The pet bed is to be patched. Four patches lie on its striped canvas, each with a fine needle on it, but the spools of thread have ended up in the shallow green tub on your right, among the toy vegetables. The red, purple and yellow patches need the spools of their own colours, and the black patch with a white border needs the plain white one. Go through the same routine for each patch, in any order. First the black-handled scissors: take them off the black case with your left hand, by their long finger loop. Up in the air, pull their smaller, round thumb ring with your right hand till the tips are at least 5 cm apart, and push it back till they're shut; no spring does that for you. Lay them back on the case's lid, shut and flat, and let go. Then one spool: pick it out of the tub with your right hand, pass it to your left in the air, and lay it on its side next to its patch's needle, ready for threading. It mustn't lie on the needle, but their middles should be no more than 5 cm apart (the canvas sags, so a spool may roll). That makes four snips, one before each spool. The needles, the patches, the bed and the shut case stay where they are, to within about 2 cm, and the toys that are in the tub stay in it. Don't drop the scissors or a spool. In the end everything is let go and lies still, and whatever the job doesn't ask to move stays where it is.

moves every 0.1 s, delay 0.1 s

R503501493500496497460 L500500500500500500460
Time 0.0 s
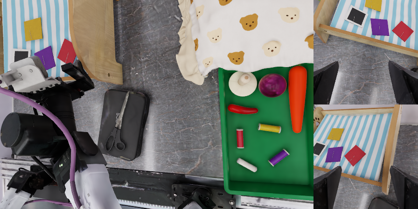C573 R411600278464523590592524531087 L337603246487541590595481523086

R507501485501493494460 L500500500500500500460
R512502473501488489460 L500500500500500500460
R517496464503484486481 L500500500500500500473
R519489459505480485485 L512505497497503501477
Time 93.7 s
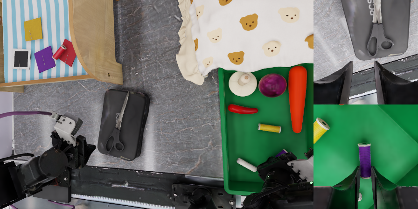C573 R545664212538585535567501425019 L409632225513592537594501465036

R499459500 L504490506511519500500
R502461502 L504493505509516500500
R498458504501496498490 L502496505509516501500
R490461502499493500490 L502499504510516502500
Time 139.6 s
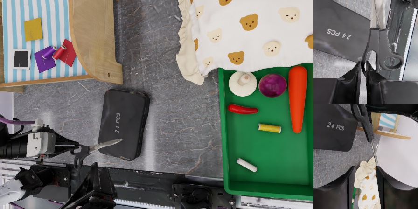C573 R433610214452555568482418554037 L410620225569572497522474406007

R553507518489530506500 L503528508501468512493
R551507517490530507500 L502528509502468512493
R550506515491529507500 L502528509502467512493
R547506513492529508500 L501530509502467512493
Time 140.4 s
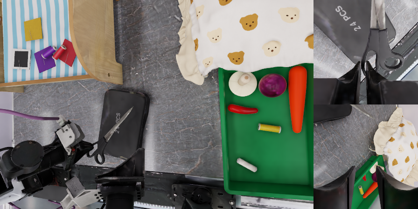C573 R459613224482561577530429564037 L412633223544587523569484429007

R540512507493527508500 L497529507503468513493
R540512506493527508500 L497528507503470512493
R539513506492526508500 L498527508504473511493
R538514505492525508500 L498527509505478509493
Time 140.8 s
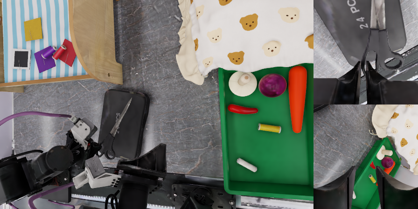C573 R471615227497564577554436555037 L413642222526592530586492449007

R537514505492525508500 L497527509505483507493
R534514504492524508500 L496525509506488505493
R532513504493524509500 L496525509506492503493
R529512504494524510500 L496524508506495503493
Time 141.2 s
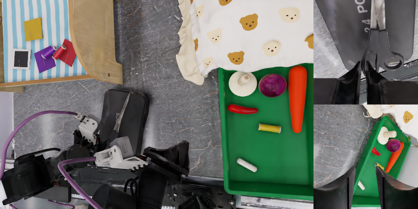C573 R483618230511568573573445540037 L413648222517593532592496461007

R526512504496524510500 L494524506505497503493
R523512505497524510500 L494520506505497504493
R521512505498525510500 L494515506505497504493
R521511504499526510500 L494513506505497504493
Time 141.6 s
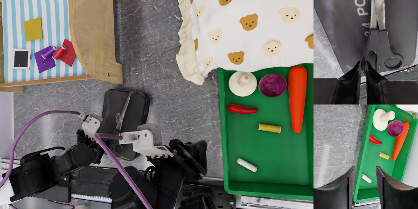C573 R493620231523571567586453521037 L414652222518593533593496462007

R521511504500527511500 L493512505505498504493
R522510504501527511500 L493512505505498504493
R522509504501528511500 L492512505505498504493
R521509505501528510500 L492510504504498504493
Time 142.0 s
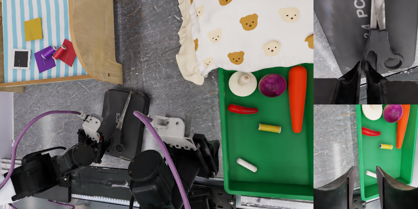C573 R499622232532573560592460501037 L414652223518592534593496463007

R521509505501527510500 L494507504503498503493
R521507506502528510500 L498502503503499502493
R522504507503528510500
R521501507505528510500
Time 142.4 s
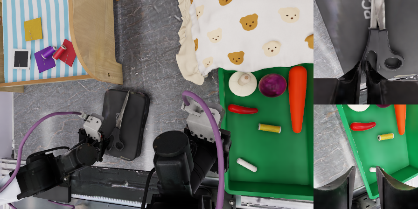C573 R508628233541578547591468473037 L412655224514592538593500464007

R520499508506528509500
R519498508507528508500
R518498508507529507500
R518499506507529507500
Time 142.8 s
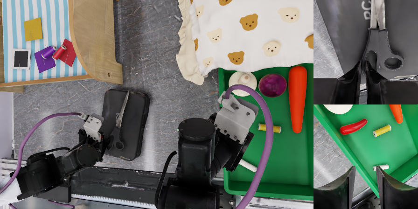C573 R514630234546581537583476449037 L412655224514591538593501464007

R519498505507530506500
R520498504507531505500
R520498504507531504500
R520499503506531503500
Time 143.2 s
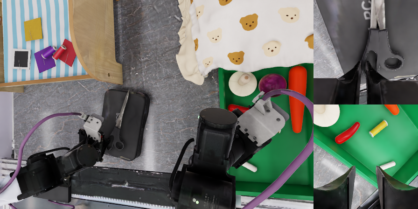C573 R519632235549583528567484428037 L412655224514591538593501464007

R521499501506532502500
R522499499505532502500
R523499498505532502500
R523500496504532502500
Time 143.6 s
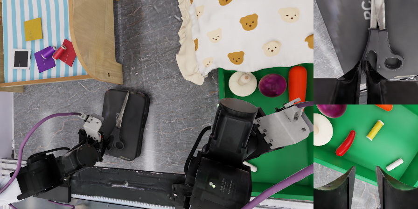C573 R524634236551584520549491413037 L412655224514591538593501464007

R522501496503532502500
R523504495502532502500
R524507494502532502500
R524511492501529500500
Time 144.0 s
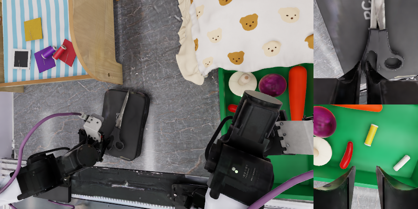C573 R531637237551586508519498402037 L412655224514591538593501464007

R522512492500525499500
R518510494500520498500
R516509495499516497500
R513508496499512497500
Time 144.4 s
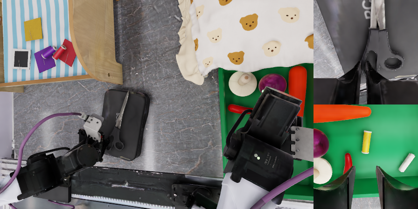C573 R536641236549587499497500400037 L412655224513591538593501464007

R511508495498509497500
R510508494497508497500
R508509492496507497500
R506511491495506497500
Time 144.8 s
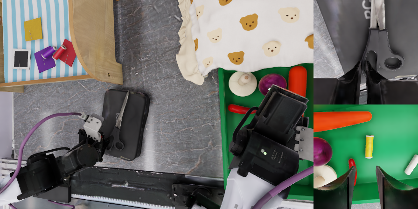C573 R539643237550587498491503400037 L412655224513591538593501464007

R504512490495505498500
R504510490495504498500
R504507490495503498500
R504505490495503498500
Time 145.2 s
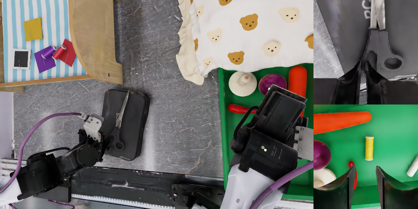C573 R539646237550587497489503401037 L412655224513592538593501464007

R503504490495503498500
R503504490494503498500
R503503489494503498500
R502503490495503498500
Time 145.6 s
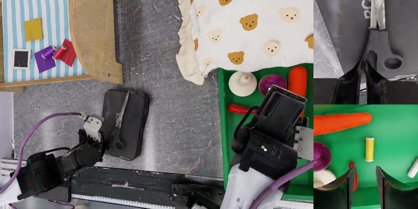C573 R540646237551586497488503401037 L412655224513592538593501464007

R501502491496502499500
R500501493497501500500
R499501495
R499501497
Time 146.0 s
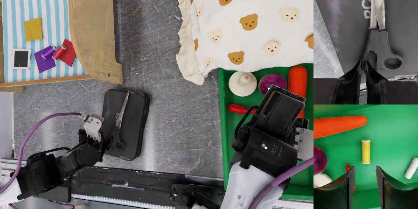C573 R540647235552585493486500401037 L412655224513592538593501464007

hold
hold
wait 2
L500500500500500499514
L500500500500500499507
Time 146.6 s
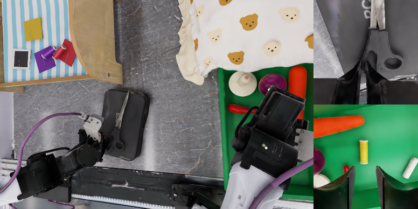C573 R540647234552585492486499401037 L412655224513592538593501464007

L500500500500500500506
hold
hold
hold
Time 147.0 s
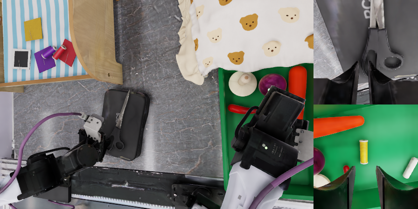C573 R540647234552585492486499401037 L412655224513592538593501464014

hold
R499510502
R498520504
R499529507 L500494500
R501533512 L500489501
R502528514503499498500 L498477502
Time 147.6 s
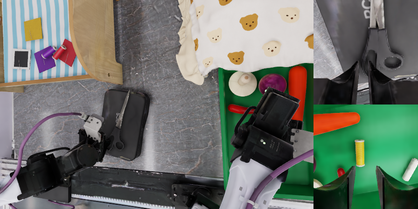C573 R539652233550586490486496401037 L412655224513592538593501464014

R502522513505499498500 L498465503
R502515511505500497500 L497457504
R502509511505500497500 L494456503
R502506511504500498500 L491462502
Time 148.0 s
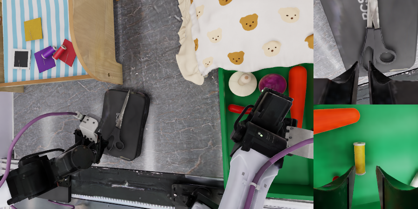C573 R539661233550586489486495401037 L413647225514591538593500464014

R501505509504500498500 L488470501
R501504508503500498500 L489476500
R500503506503500498500 L490479500
R500502506503500498500 L492480501
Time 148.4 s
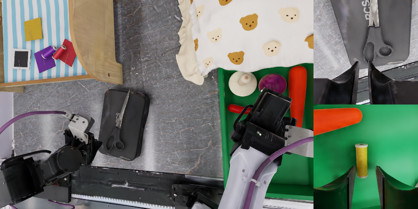C573 R540663234550586490486497401037 L412640225514591538594500465014

R500502506 L493481501
R500501506 L494481502
R500501506 L494481502
R500501506 L494481502
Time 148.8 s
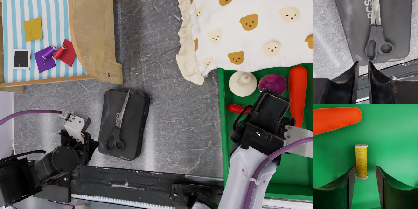C573 R540664234551586491486497401037 L411637226513592537594501465014

R500501505 L495483501
R500500506 L495486501
R500500506 L496489501
R500500506 L497490501
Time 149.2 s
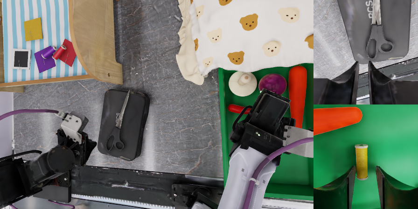C573 R540664234551586491486498401037 L411635226513592537594501465014

R500499505 L497490501
R500499505 L497490501
R500499503 L498490501
R501499502 L499493501
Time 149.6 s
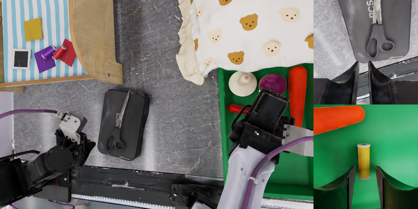C573 R539664235551585492486499401037 L410634226513592537593501464014

L499497500
hold
L499502499
L500502500
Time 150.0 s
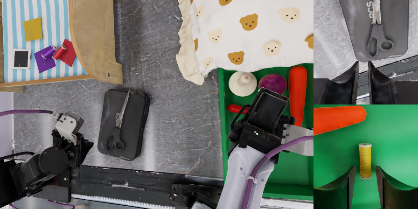C573 R540664235552585492486500401037 L410632226514591538593501464014

L500502500
L500502500
L500502500
L500502500
L500502500
hold
R500500500500500500471 L500502500500500500521
R500500500500500501471 L500502500500500500521
R500500500500500501479 L500502500500500500517
R499500500500499501491
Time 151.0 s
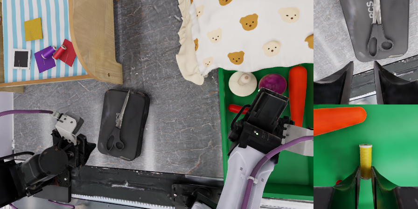C573 R540664235552585492486500401018 L410632226514591538593501464034

R498500500500499501491
R498500501500499501491
hold
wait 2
R499494500 L501499501502504500500
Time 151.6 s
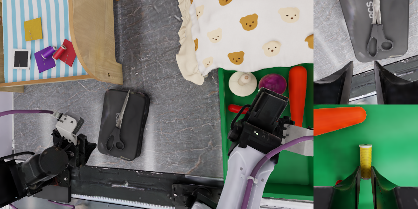C573 R540664235552585492486500401018 L410632226514591538593501464035

R499488500 L501496502504508500500
R498473500 L502492503507514500500
R498458502500498500490 L504488504510519500500
R500461504 L504487504509515499500
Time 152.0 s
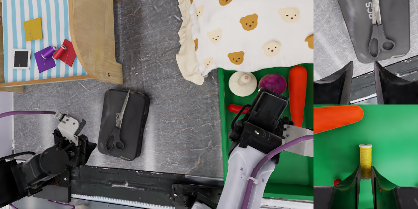C573 R539664234551585491486497401018 L410633226515591539591502459035

R497456503502496499490 L505487505509515499500
R491458499500493500490 L505488505510516500500
R487454498498491501490 L505489504510517500500
R481450501500486502490 L505487504511520500500
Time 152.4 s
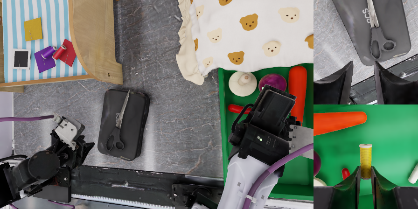C573 R539651235552585493489499401018 L410630228522588542584505446035

R476451501500482504490 L507485505513521499500
R477463498499483504490 L508486504511519499500
R472471497499480507490 L509486504512521499500
R467478498500478509490 L511485504512523499500
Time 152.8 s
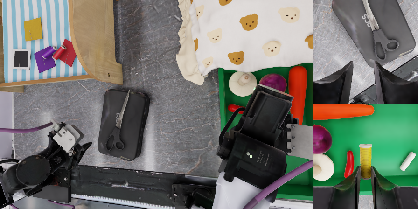C573 R533639237551586501503500400018 L411627230530584546574511433035

R461481499501475511490 L511484503514526499500
R459481502504473512490 L511482504514527499500
R458483503505472513490 L512480505515528498500
R458485503505472514490 L513480505515528498500
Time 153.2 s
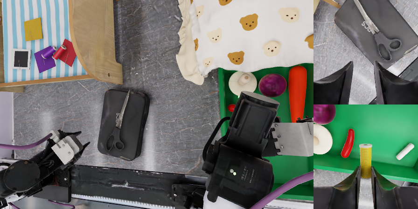C573 R523635236540591511524501403018 L412624230540579547557519420035

R457486503504471515490 L513481505515529498500
R456487502504471515490 L512481506515528498500
R455486503505471515490 L512481507515528498500
R455484504506471515490 L513481506515529498500
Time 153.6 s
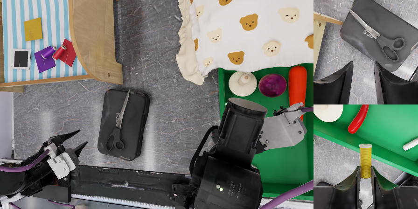C573 R512633237523595521547508412018 L413620232551573545536529411035

R455483504507471515490 L514480505515529498500
R455482504507471515490 L514480504515529497500
R455482504508471515490 L514480503515530497500
R455481504508471515490 L514480502515530497500
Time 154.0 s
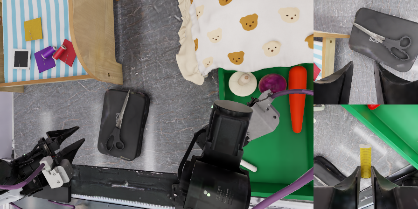C573 R500631237504596527566518427018 L415617234561568539514540409035

R455481504508471516490 L514480502515530497500
R454480504508471516490 L514480501515530497500
R454481504508471516490 L514480500515531497500
R453482503507471517490 L514479500515531497500
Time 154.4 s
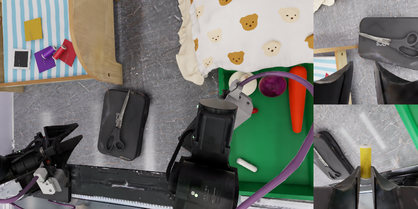C573 R488628237484594530579530446018 L416614235570564531492550414035

R454483503507471517490 L514477499515531496500
R454483503506471517490 L515475499515530496500
R454482503507471517490 L515475498513527496500
R453481503507471518490 L514476497511524496500
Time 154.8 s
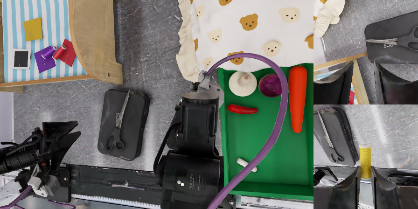C573 R477626238465590526585542468018 L417611237577561520472560425035

R453481502507471518490 L512483496507518497500
R453480501507471519490 L510488495504513498500
R453479501507471519490 L509490495502508498500
R454479500507472520490 L508490496501506498500
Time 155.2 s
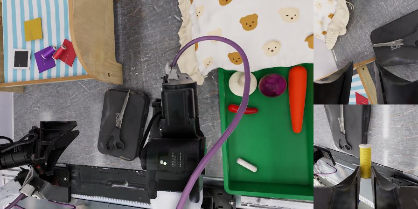C573 R465624238448584517584553492018 L418608236580559514463566434035

R454479500506472520490 L507490497500504497500
R454479499506472520490 L507490497500504497500
R454478498506471520490 L506491498499503497500
R454478497506471521490 L505494499
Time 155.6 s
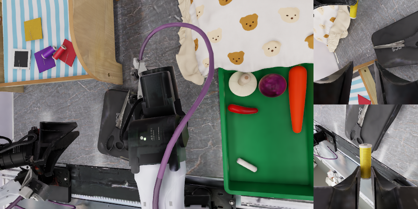C573 R453621239435576504576564514018 L419606236581558512462567436035

R455477496505472521490 L502498499
R457478496505473520490
R467480495504479517490 L499502500
R472480495503482516490
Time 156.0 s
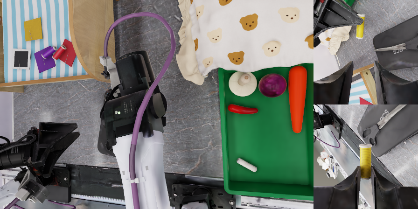C573 R442619240427567489561572534018 L421605236582556510462567436035

R476481494502485515490
R477481495502486515490
R478483494501487514490
R483484494501490512490
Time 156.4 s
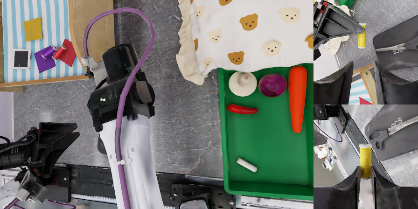C573 R437618240424563481551575543018 L421605235582556510461567436035

R484483495501491511490
R485484495501492511490
R484484496500491511490
R483485496500491511490
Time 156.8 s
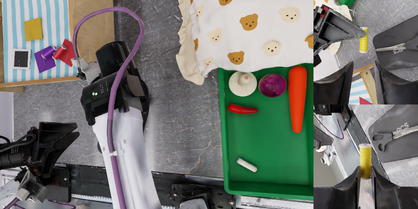C573 R434617240424560476544576548018 L420605236582556510462567436035

R485485496499492511490
R488485495499494510490
R491485495499496509490
R493485495499498508490
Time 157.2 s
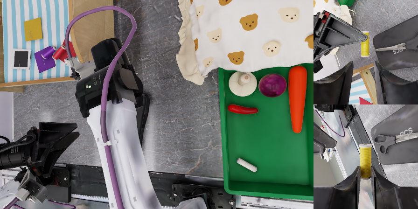C573 R431617240423557471539577551018 L420605236582556510462567436035

R493486496499498508490
R493486496499498508490
R493487496500499507490
R494490497500499505490
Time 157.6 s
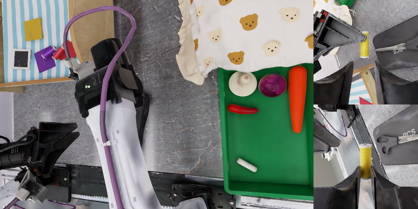C573 R430615240422555470536578551018 L420605236582556510462567436035

R496494498500500503490
R499496500
R500497501
R501498501
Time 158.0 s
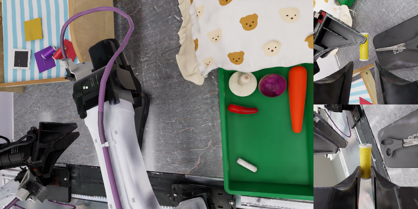C573 R429614239420552469532580550018 L420605236582556510462567436035

hold
hold
hold
hold
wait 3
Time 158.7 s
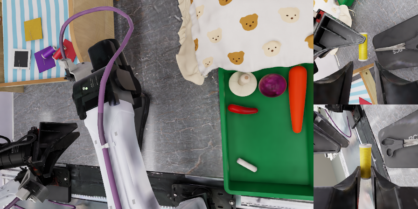C573 R429613239420552469532580551018 L420606236582557510461567436035

hold
R500502500
R500502500
R500502500 L505505503
R501502501 L508508506
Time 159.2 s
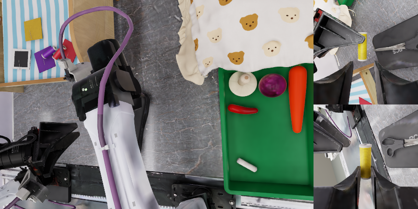C573 R429613238420552469532580551018 L420606236582557510461567436035

R501502501 L511511508
R501502501 L510509507
R500502500 L510506506
R500502500 L509503504
